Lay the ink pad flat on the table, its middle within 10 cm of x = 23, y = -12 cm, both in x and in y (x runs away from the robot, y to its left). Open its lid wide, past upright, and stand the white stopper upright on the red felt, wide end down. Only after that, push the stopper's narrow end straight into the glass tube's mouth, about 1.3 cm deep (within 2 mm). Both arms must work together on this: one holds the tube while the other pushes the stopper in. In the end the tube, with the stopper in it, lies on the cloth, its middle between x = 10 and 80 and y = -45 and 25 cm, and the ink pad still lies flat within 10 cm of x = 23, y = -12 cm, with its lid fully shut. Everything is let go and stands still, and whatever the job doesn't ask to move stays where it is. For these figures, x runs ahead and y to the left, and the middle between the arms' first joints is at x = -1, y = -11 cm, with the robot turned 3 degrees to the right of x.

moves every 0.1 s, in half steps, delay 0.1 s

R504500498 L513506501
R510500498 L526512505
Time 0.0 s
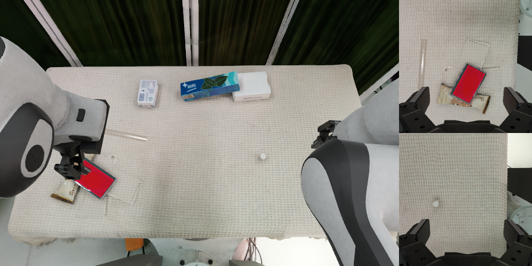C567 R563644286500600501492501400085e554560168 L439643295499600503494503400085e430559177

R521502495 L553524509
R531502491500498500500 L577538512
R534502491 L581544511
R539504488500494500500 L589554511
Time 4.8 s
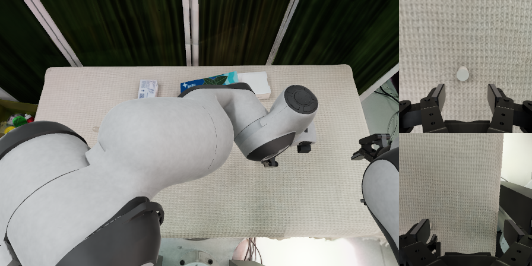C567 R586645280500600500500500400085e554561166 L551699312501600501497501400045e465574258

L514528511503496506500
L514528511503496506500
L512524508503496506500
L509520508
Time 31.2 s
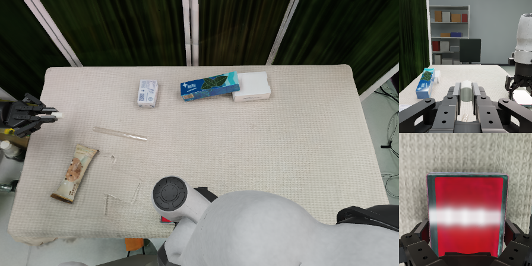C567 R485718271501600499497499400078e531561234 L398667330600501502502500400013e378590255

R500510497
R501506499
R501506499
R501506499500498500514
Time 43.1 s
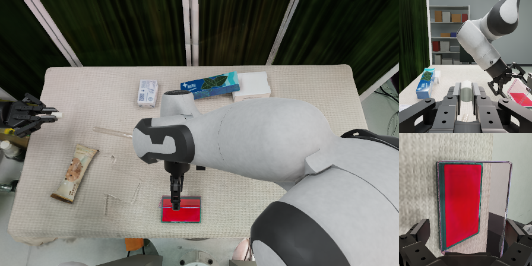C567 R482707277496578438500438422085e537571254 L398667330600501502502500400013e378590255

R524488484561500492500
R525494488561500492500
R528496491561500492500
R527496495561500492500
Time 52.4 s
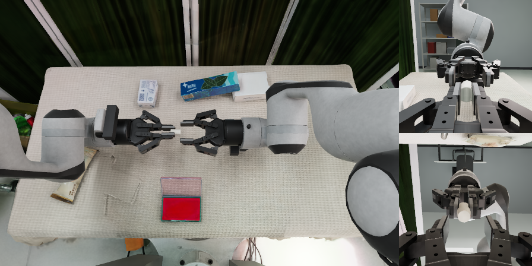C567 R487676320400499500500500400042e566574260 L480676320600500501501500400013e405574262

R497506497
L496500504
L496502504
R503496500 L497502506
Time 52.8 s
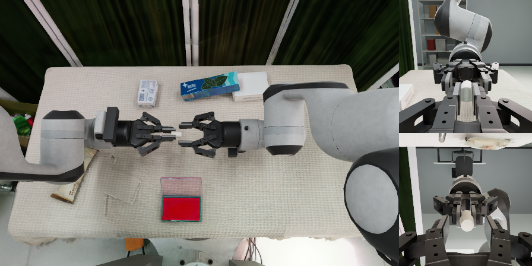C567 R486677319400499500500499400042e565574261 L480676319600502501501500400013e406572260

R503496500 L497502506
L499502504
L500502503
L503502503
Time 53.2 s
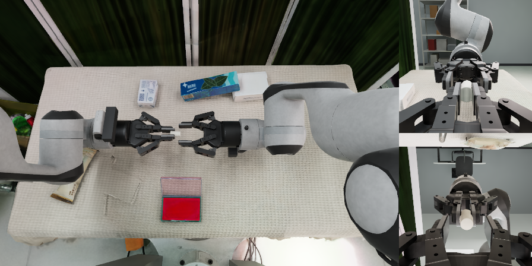C567 R486677319400499500500499400042e565574261 L479676319600502502502500400013e406572260

L503502503
L503502503
L500502503
L499500504
L497500506
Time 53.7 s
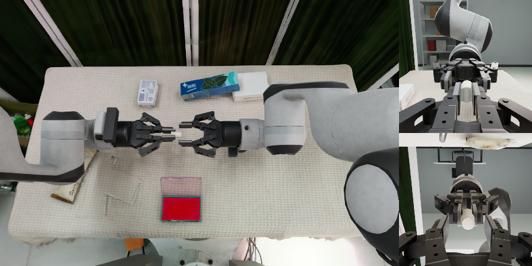C567 R487677319400499500500499400042e566574261 L480676319600501502502500400013e405573261

L499498504
hold
hold
hold
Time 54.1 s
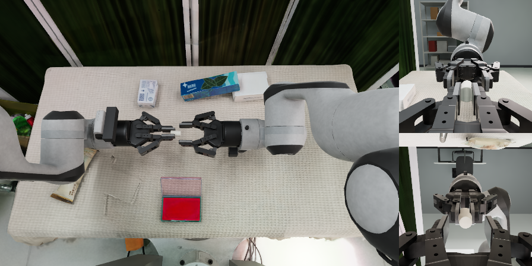C567 R487677319400499500500499400042e566574261 L479676320600500502502500400013e405573261

hold
hold
R500498497500500500462
R500500497500500500462
R500500497499500499463
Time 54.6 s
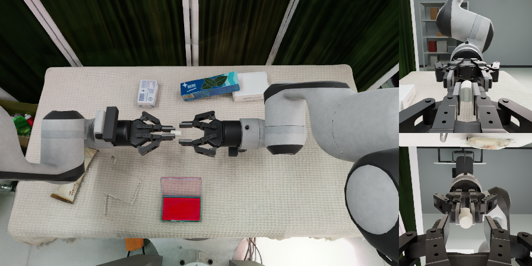C567 R487677320400499500500500400026e566574261 L480676320600500502502500400013e405573261

R500500497499500499479
R498500496499500499490
R498500496499500499490
R498500496499500499490
R498500496
R498502496
R498502496
R498502496
R498502496
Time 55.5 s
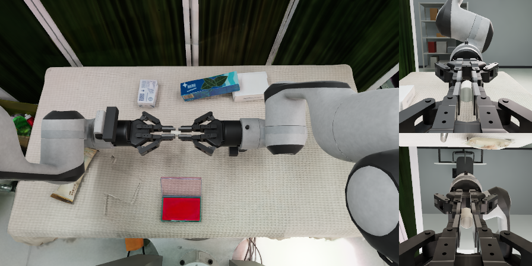C567 R487677319400500500500499400014e565574260 L480676319600500501501500400013e405573261

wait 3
L499502501500500503527
L499500501500500503527
L497500503500500503527
L499500501499500501518
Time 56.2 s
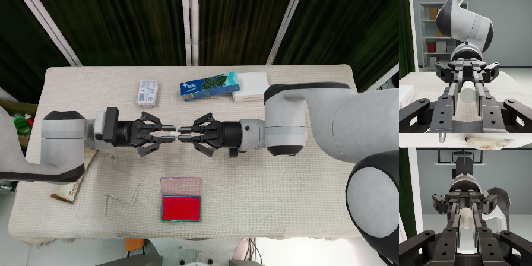C567 R486677318400500500500498400014e565574260 L480676319600500501501500400034e405573261

R503498511 L499502501499500501506
R505498515
R505498515
R505498513
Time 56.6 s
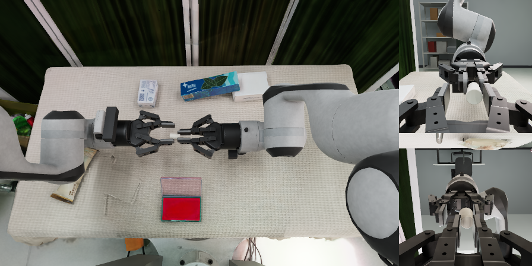C567 R486677317400500500500498400014e565573260 L479676320600500502502500400040e405573261

R503498511
R503500508
R503502506
R502502504
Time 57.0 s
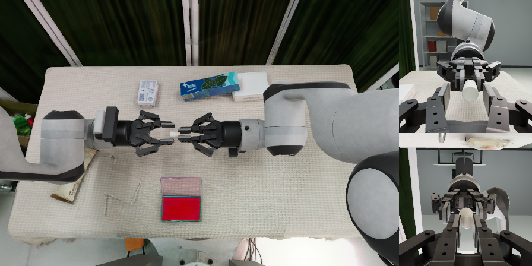C567 R487677319400500500500499400014e565573260 L479676320600500502502500400040e405573261

R507502501
R513502501
R525502497
R537502494500498497490
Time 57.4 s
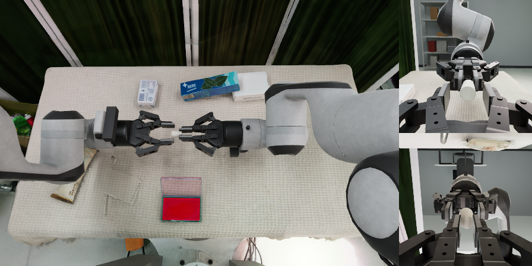C567 R488677320400501501499499400014e566573260 L479676320600500502502500400040e405573261

R538502481500498489490
R536500465500496480490
R523502444499494466490
R512502426499492455490
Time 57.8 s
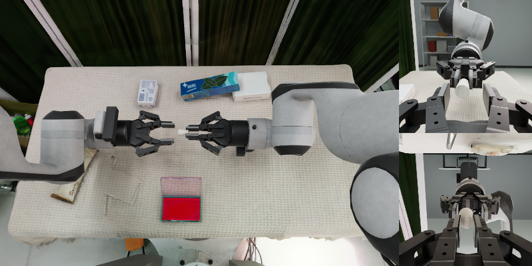C567 R493679320400507504496499400014e565571256 L479676320600500502502500400040e405573261

R502502414499492446490
R495500407499492443490
R492502404499492441490
R494502405499492441490
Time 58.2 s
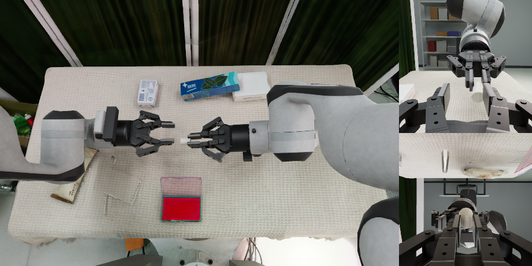C567 R493680314404528504496499400014e560563246 L479676320600500502502500400040e405573261

R498506407500492442490
R502508408500492442490
R505510411499492443490
R507510412499494443490
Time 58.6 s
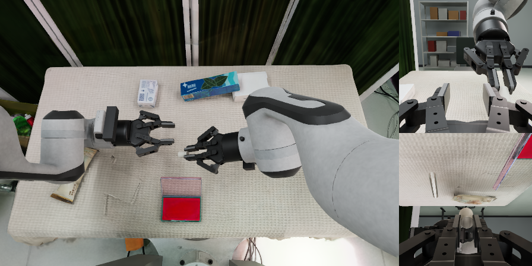C567 R491680304415553503497499400014e553555230 L479676320600500501501500400040e405573261

R505512414499494443490
R505512414500494442490
R502518414500494442490
R501522412500494442490
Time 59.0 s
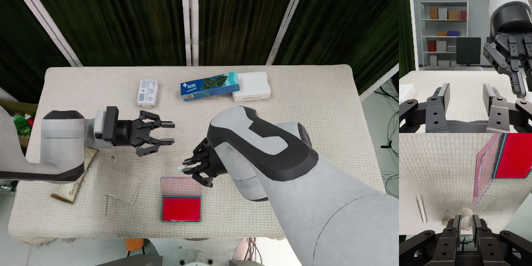C567 R490682294435576501497499400014e548552214 L479676320600500501501500400040e405573261

R497530411500494442490
R495534410502494443490
R495542412502494443490
R495544415502494443490
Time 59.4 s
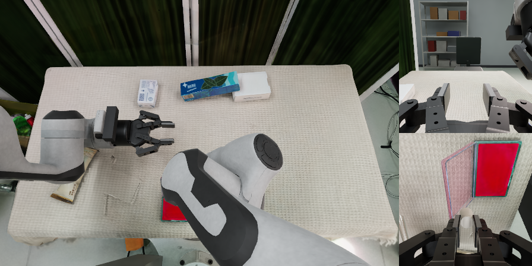C567 R487686282457590500497498400014e544552205 L479676320600500501501500400040e405573261

R498556426502494443490
R500562439503494445490
R506552462502496460490
R507558476501496470490
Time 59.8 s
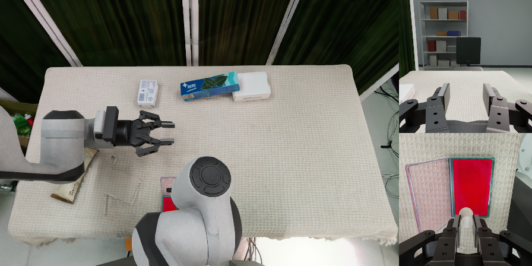C567 R485692273484599501497501400014e541553204 L479676320600501501501500400040e405573261

R507560487497494477490
R503564489497496480490
R493556487493496487490
R484550485491496495490
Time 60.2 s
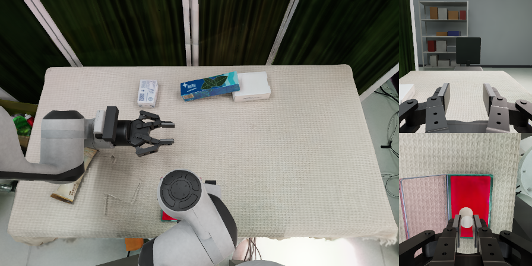C567 R488697272497600504497504400014e540553209 L479676320600501501501500400040e405573261

R480540486492496500490
R480534489493496502490
R481532491493494502490
R486530492493494502490
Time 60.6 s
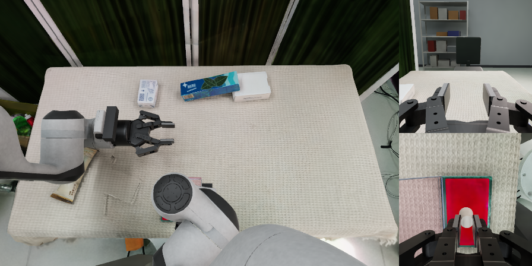C567 R487702271500600503497503400014e542554220 L479676320600501501501500400040e405573261

R486528492493494502490
R483528489493496502490
R483524489493496502490
R483520489494494503490
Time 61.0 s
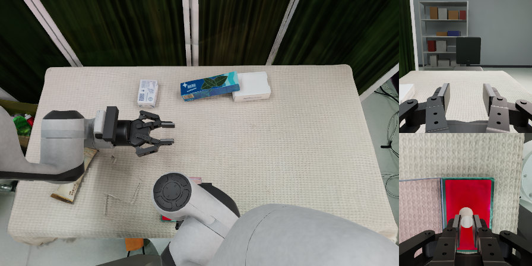C567 R487704272501600502497502400014e544555226 L479676320600501501501500400040e405573261

R486514489496494502490
R487512490496494502490
R488510492496494502490
R488510492496494502490
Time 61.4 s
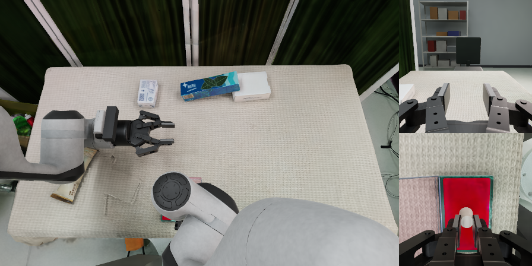C567 R486705271500600501497501400014e544556228 L479676320600501501501500400040e405573261

R490510493496496502490
R491508495
R496506496
hold
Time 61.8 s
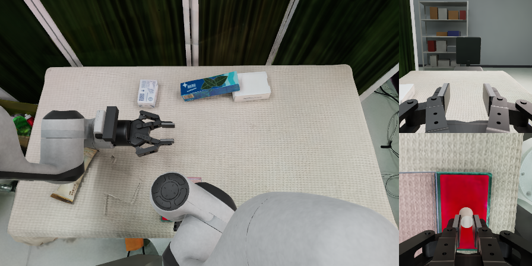C567 R485707270500600499499499400014e544556230 L479676320600501501501500400040e405573261

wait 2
R503496503
R503498503
R503498503
R503498503
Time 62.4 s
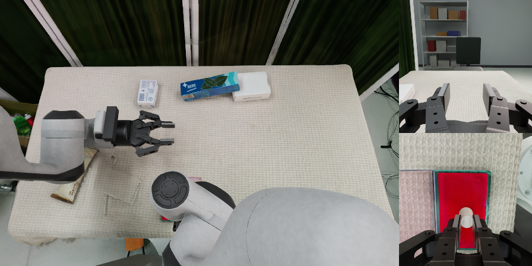C567 R485707270499600499499499400014e545557232 L479676320600501501501500400040e405573261

R501498501
hold
hold
hold
R504498501
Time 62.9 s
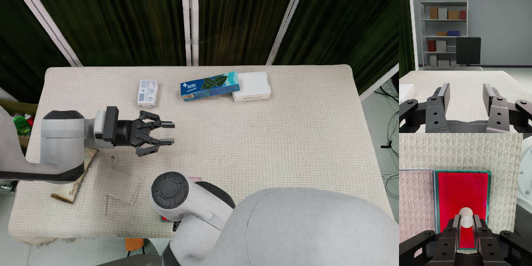C567 R485707270499600499499499400014e545557232 L479676320600501501501500400040e405573261

R504498501
R504498501
R504498501
R504498501
R504502501
R504508501
R503512500
R499516499
R494514494
R490512493
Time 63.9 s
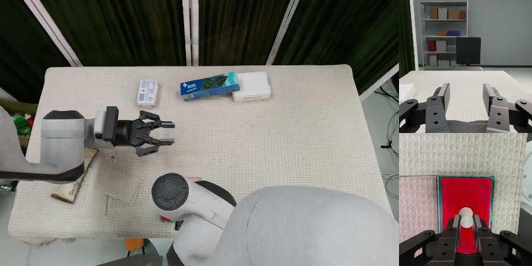C567 R486708271501600501499501400014e544557232 L479676320600501501501500400040e405573261

R488512492
R488510492
R490510493
R490510493
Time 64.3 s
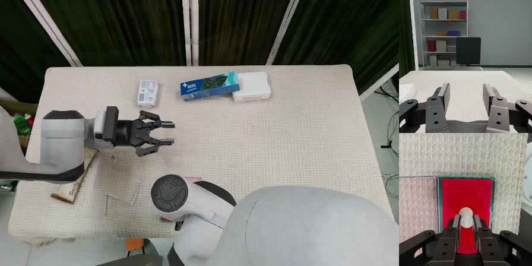C567 R486708271502600502499502400014e544557232 L479676320600501501501500400040e405573261

R490510493
R493510493
R493508496
R496504499
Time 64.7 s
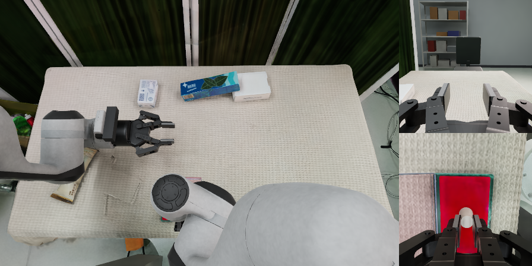C567 R486709271500600500499500400014e544557233 L479676319600501501501500400040e405573261

R496502499
hold
hold
R497500500500498500524
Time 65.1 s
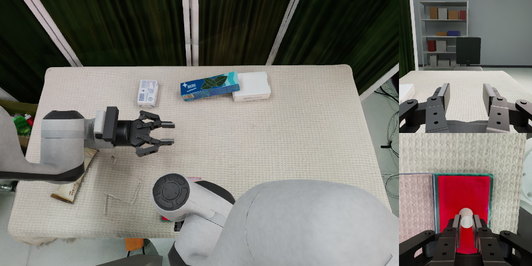C567 R486709271500600500499500400014e545558234 L479676319600501501501500400040e405573261

R497500500500498500524
R497500500500500500524
R497500500500500500514
hold
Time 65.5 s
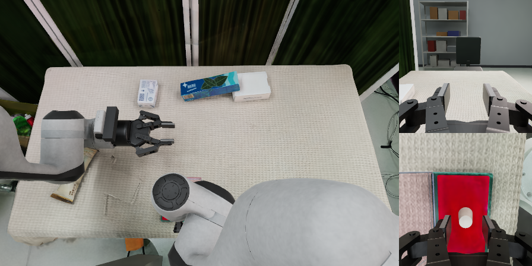C567 R485709270500600499499499400038e545558235 L479676319600501501501500400040e405573261

hold
hold
hold
hold
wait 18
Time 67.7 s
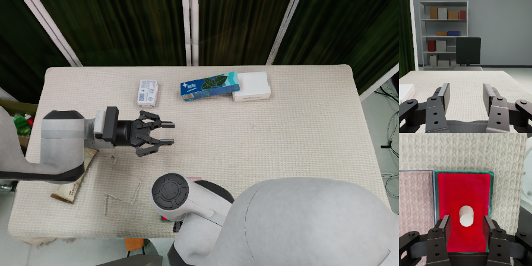C567 R485709271499600500499500400038e545558235 L479676319600501501501500400040e405573261

hold
R503500497
R503502497
R508502497
R514504500
R514504500
R511502500
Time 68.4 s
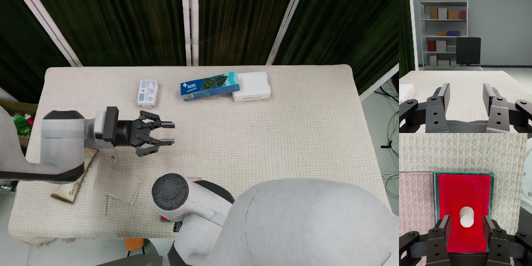C567 R485709271500600500499500400038e545558235 L479676319600501501501500400040e405573261

R508502500
R506500500
R506500500
R504500498
R504500498
hold
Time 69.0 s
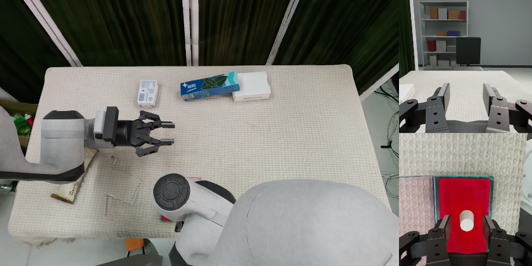C567 R486709271501600500498500400038e545558234 L479676319600501501501500400040e405573261

hold
hold
hold
hold
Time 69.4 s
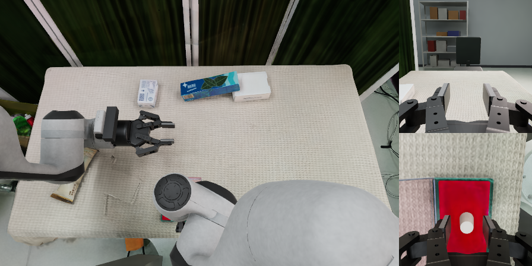C567 R487709271501600500498500400038e545558234 L479676319600501501501500400040e405573261

hold
hold
hold
hold
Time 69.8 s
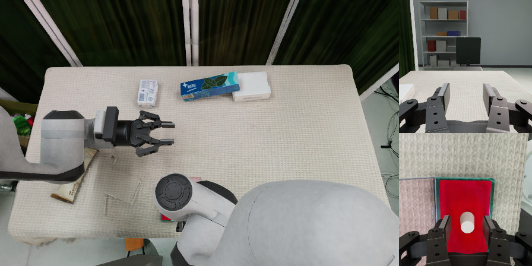C567 R487709271500600500499500400038e545558234 L479676319600501501501500400040e405573261

R499502499500500500466
R500502500500500500466
R500502500500500500467
R499502501500500500483
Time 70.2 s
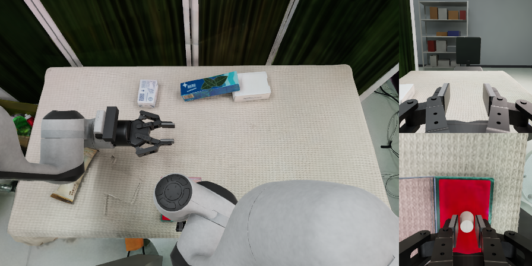C567 R487709271500600500499500400018e545558234 L479676319600501501501500400040e405573261

R499502501500500500490
R499502501500500500490
R499502501500500500490
hold
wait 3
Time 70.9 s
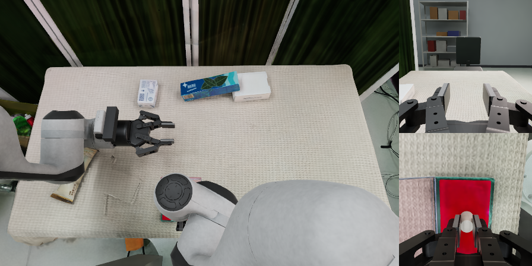C567 R487709271500600500499500400014e545558234 L479676319600501501501500400040e405573261

R499492499
R499482499
R499458501499500507490
R502432504499500513490
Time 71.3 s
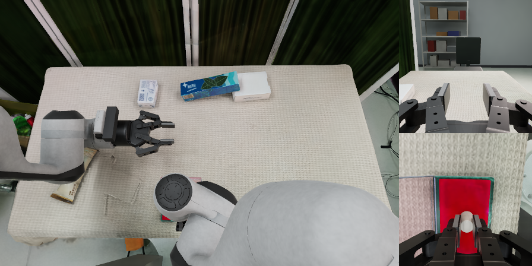C567 R485708270498600498499498400014e544557231 L479676319600501501501500400040e405573261

R513410515503500523490e454468299
R529396522508500530490e458472272
R538394533508500538490e474480290
R535388542508500549490e494486318
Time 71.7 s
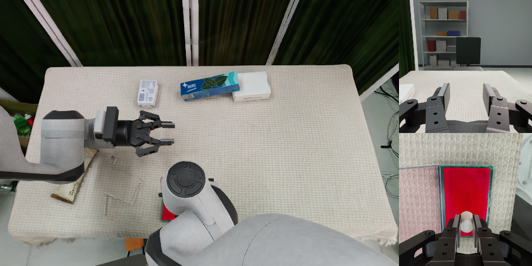C567 R486700273488599496499496400014e543554218 L479676319600501501501500400040e405573261

R527392556508500561490e513490368
R521400567507500568490e526492420
R517418572506498569490
R513438570503498566490
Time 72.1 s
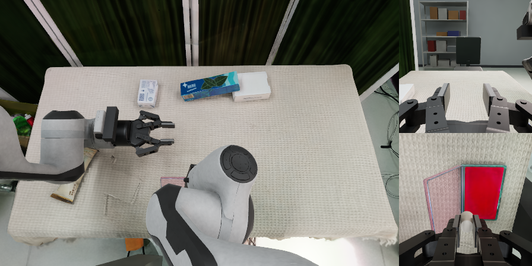C567 R492687282462592500499500400014e543552205 L479676319600501501501500400040e405573261

R503458566500498564490
R490470562499500562490
R483482564497500561490
R479492568497500561490
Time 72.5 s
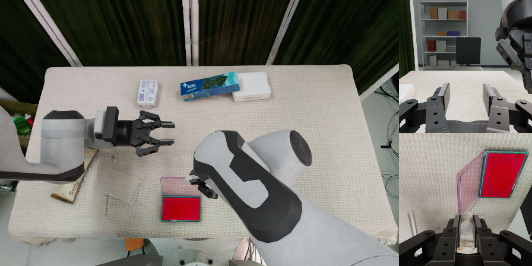C567 R496682290440580501499501400014e547552207 L479676319600501501501500400040e405573261

R480498573496500562490
R481500578497500564490
R483498581497500564490
R484496584499502565490
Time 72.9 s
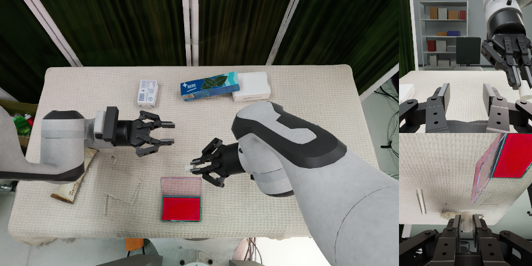C567 R496680298419559499500499400014e552554222 L479676319600501501501500400040e405573261

R485494585500502566490
R485494585500504566490
R486492587501504565490
R486492589503504566490
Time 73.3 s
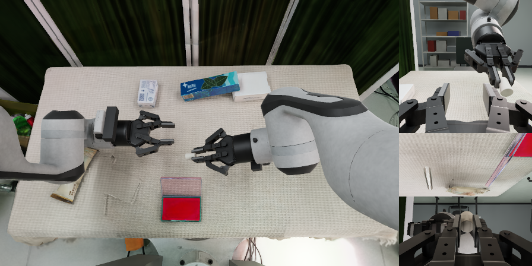C567 R497680305407538498501498400014e558559238 L479676319600501501501500400040e405573261

R482490585504504562490
R478490584503506558490
R466490570502506547490
R459488558504506537490
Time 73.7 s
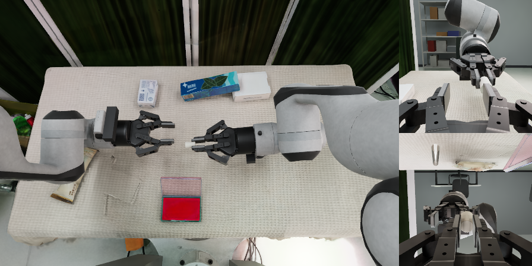C567 R496680314401512498502497400014e565569254 L479676319600501501501500400040e405573261

R457484545503506528490
R457480536505506521490
R460476531506506517490
R461476526506506514490
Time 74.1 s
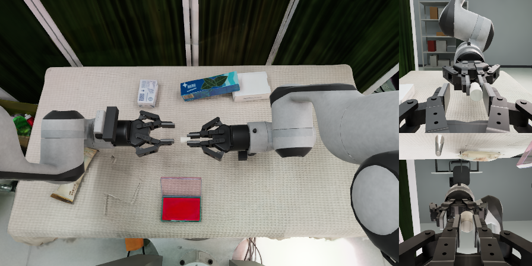C567 R492681316400505498502497400014e567573260 L479676319600501501501500400040e405573261

R462480525505506513490
R469482523505506513490
R471484525503506511490
R474486525504506510490
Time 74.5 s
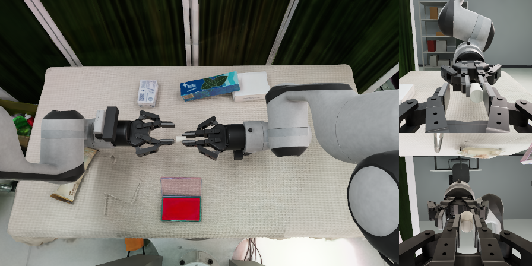C567 R490680316400504498502497400014e566573260 L479676319600501501501500400040e405573261

R475486526504506510490
R478488526504506510490
R481488526504506510490
R481488526504508510490
